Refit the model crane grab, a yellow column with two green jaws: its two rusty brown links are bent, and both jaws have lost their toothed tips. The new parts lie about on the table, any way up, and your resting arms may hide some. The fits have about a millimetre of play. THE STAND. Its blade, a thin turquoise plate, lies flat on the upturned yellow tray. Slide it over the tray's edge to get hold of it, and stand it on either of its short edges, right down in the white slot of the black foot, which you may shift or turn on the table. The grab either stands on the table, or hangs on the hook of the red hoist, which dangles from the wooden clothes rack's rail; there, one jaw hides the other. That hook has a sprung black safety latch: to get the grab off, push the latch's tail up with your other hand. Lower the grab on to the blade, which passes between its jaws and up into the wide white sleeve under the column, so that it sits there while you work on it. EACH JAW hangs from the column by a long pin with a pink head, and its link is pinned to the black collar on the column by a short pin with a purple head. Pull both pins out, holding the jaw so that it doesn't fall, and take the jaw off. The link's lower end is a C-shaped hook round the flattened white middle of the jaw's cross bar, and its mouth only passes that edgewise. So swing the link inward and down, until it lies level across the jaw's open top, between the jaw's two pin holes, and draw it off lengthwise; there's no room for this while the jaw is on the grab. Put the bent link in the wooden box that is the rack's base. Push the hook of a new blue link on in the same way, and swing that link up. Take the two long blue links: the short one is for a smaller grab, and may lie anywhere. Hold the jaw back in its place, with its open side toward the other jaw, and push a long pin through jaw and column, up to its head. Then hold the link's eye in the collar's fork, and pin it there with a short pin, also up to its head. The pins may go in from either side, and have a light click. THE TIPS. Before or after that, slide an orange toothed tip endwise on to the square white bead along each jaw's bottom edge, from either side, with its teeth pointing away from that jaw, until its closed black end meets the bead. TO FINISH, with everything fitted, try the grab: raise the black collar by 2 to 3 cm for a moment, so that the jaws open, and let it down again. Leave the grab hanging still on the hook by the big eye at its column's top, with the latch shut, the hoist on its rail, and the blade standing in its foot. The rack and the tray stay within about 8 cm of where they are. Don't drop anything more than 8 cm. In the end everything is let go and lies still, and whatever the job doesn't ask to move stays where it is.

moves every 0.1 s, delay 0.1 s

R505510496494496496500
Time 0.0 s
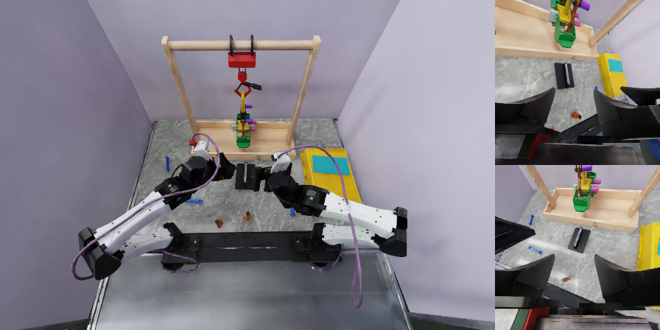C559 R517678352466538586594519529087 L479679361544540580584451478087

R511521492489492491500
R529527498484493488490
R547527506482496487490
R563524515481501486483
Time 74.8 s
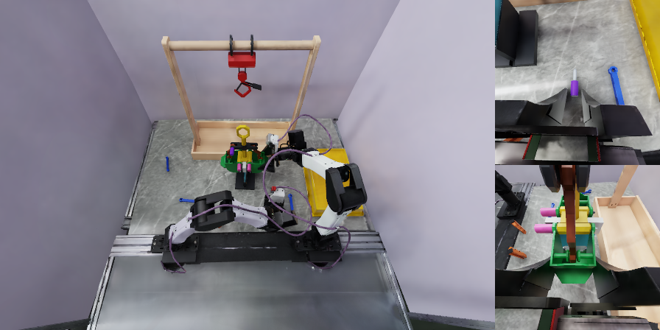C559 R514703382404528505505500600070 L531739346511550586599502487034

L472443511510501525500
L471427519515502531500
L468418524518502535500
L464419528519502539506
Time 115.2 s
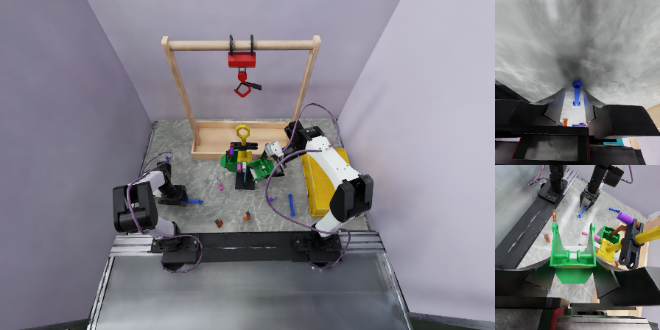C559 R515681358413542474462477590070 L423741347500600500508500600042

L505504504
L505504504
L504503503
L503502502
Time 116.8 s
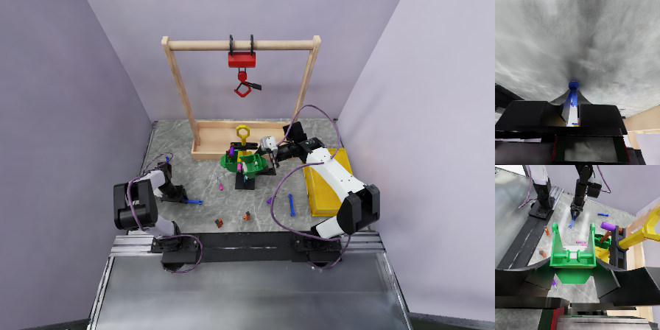C559 R506676360405529486480483597070 L425742346503600498508502600012

R455458503483522526490 L497446502504509499490
R448457505479527529490 L489432514513512500490
R442453507476531534490 L483426517517515501490
R435448504475531538490 L478422517520515501490
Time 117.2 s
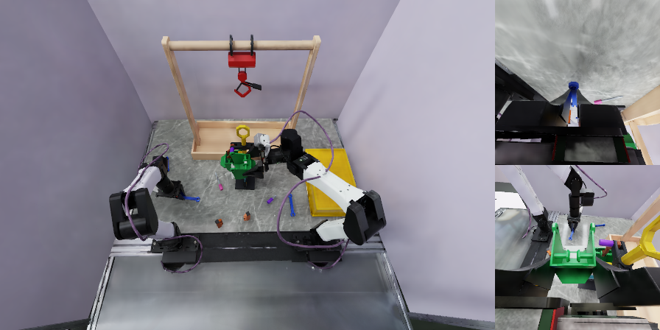C559 R494671356401513496495498600070 L423728348503600503515496599012

R432444503474530541490 L477421517522517501490
R431453506475526539490 L478420517523518501490
R434465509476523536490 L478419518524519501490
R439487518480520528490 L479418522526519503490
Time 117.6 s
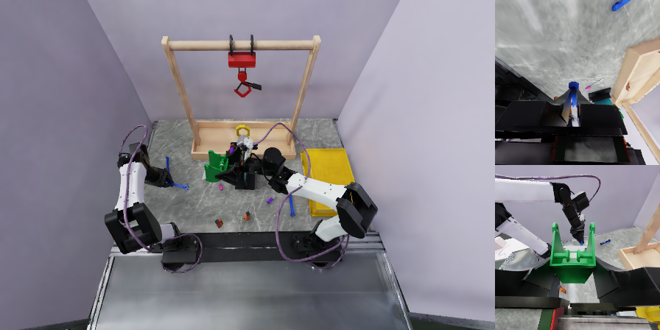C559 R471664349401490512510524597070 L414705356502597524526476594012

R442496524485517524490 L480417524528518503490
R454495529490516522490 L487417527530518505490
R463493530493514520490 L493419529532519506490
R478484526496513519490 L505421530535520508490
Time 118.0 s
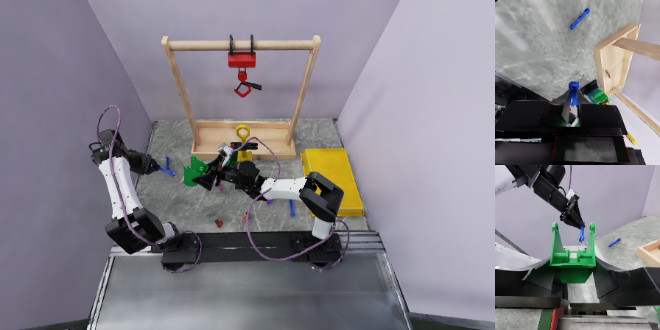C559 R451676351404485525517542589070 L406681363502587549538454580012

R486474520499511518490 L514420531538520509490
R495468513501508517490 L530425527539521510490
R499466508503506515490 L543425523541521512490
R501469507503505513490 L551436513537520511490
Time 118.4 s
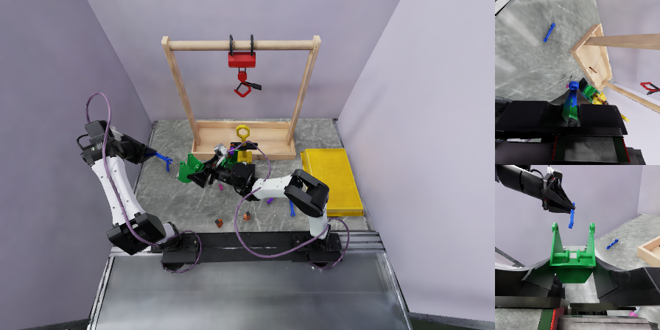C559 R446679356407482532521547586070 L408666370507574567549439562012

R501472507503505512490 L551450506532517509490
R501474506502505511490 L541475500522511504490
R501475506502505511490 L533491498515507502490
R501477505502504510490 L525498498511503501490
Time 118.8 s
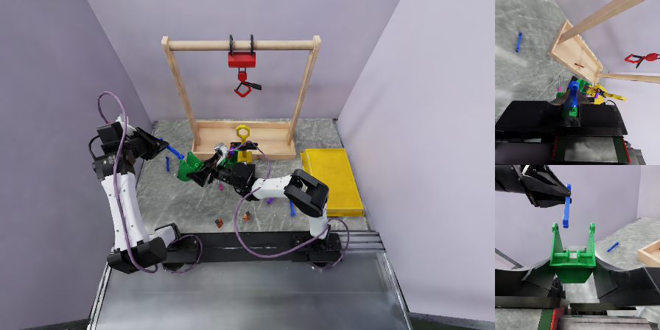C559 R446676357408478533520547586070 L426654370518554582565431531012

R502483503502503507490 L519498497509500501490
R502488502502502505490 L510491500510499502490
R501494500 L502487504510498502490
R501496499 L500487505508498501490
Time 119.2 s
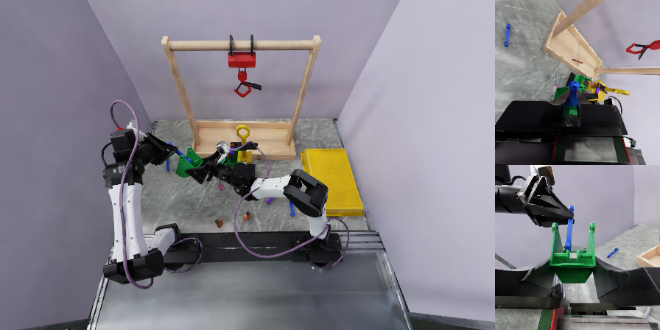C559 R446672358411472536520547586070 L432657368520552583566430528012

R500498499 L499490505506499501490
L500490505506499501490
L500490504506500501490
L500491504506500501490
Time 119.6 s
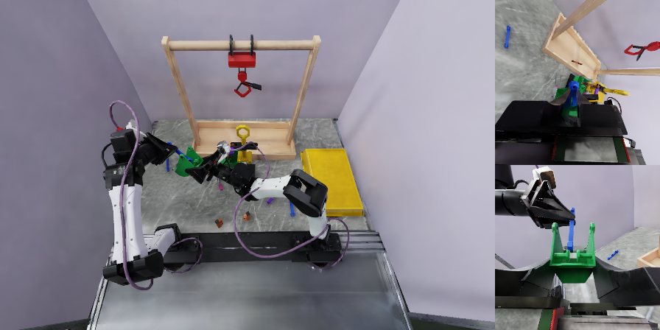C559 R446670358412470536519547586070 L432657368519551584566430527012

R499502499 L499491503505499501490
R499503499 L499492502504499500490
R499503499 L499494501
R500503499 L499497501
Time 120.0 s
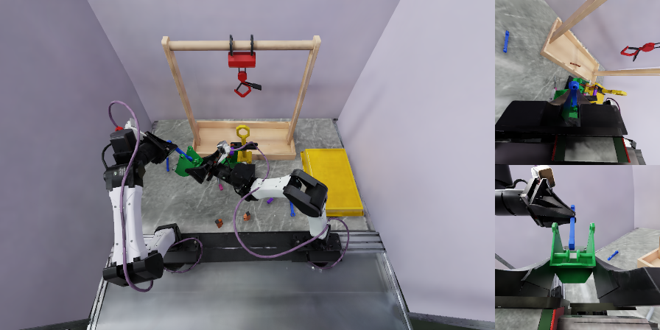C559 R446670358412470536519547586070 L432655369519547586566429525012

R500503500
R500503500
R500502500
R500502501
R500502500
hold
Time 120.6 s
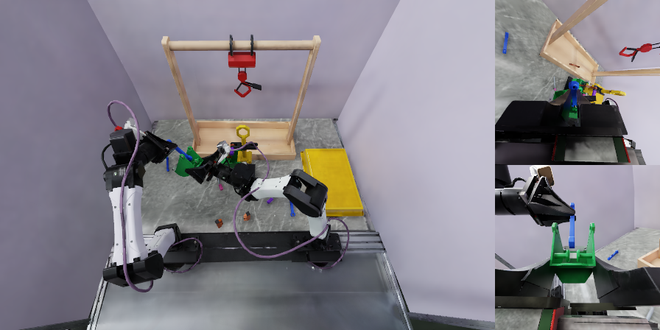C559 R446670358412470536519547586070 L432654369519546587566429524012

hold
hold
hold
hold
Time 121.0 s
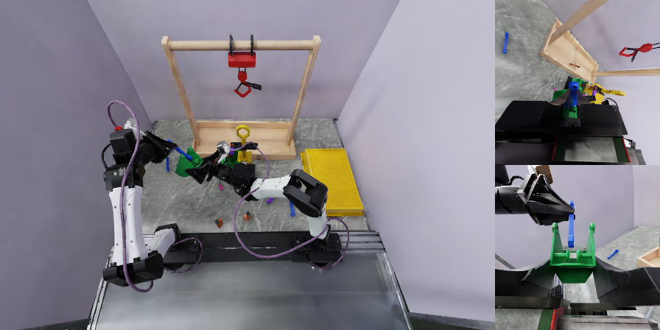C559 R446671358411471536520547586070 L432654369519546587566428524012

hold
L502502500
L503503500
L504504500499501500490
L504505500
L504507500
L504508500
L504509500
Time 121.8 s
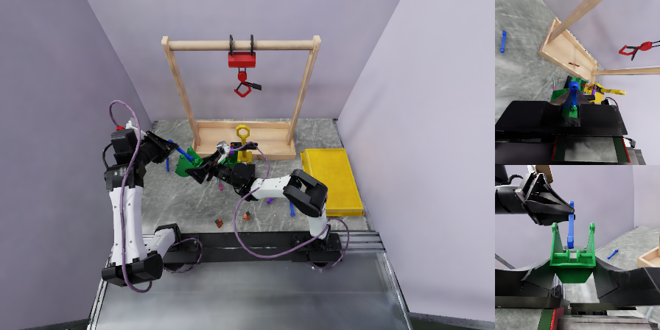C559 R446671358411471536520547586070 L433655369520546586566428523012

L504508500499500501490
L502505500
L501504500
L500503500
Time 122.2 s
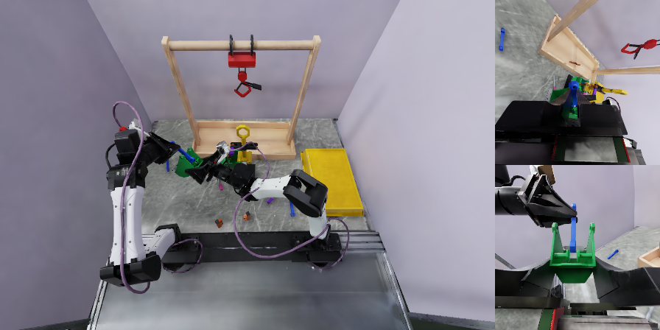C559 R446671358411471536520547586070 L435656369520548585566429524012

L500503500
L500503500
L500503500
L500503500
hold
L501501500
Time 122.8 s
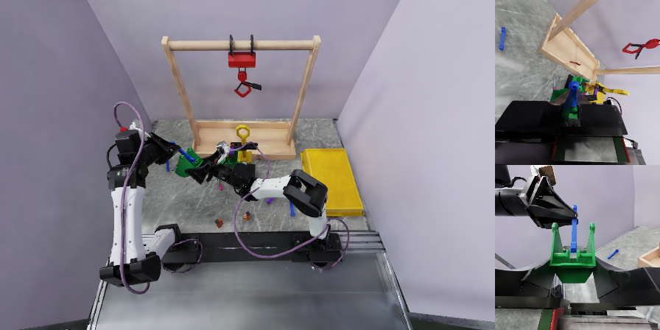C559 R446671358411471536520547586070 L435657369520548585566429525012

L502501499
L504502498
L504503498
L503503498
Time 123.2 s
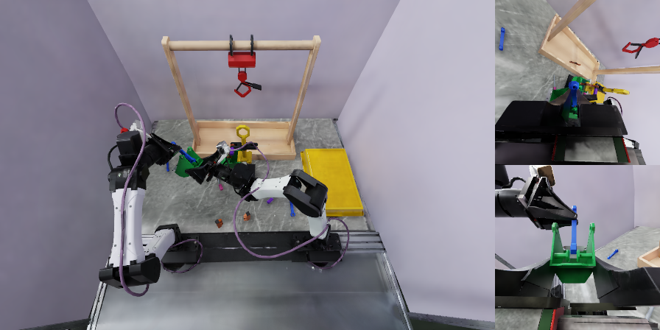C559 R446671358411471536520547586070 L435657369520548586567429524012

L501502499
hold
hold
hold
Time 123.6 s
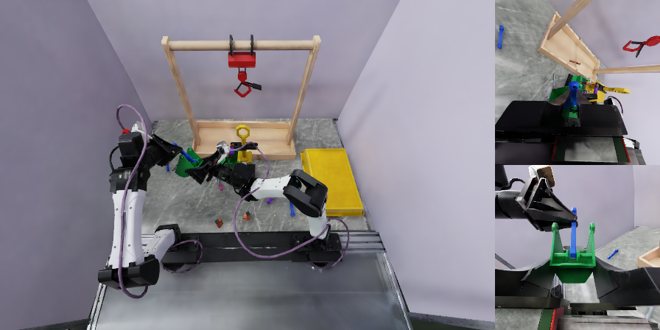C559 R446671358411471536520547586070 L436658368520548586567429524012

hold
L501501500
L502502499
L503503499
L503503498
L503502498
